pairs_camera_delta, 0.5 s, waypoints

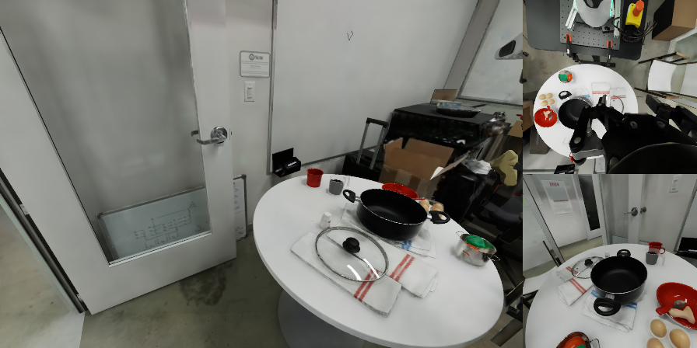R 506 -53 397, 1 97 25, -76 17 -63, 84. Camera 605, 3 -88 -47

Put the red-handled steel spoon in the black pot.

position x=+25 y=+13 z=+70 rotation rx=-0.1 ry=+3.7 rz=+0.8 grip=-44
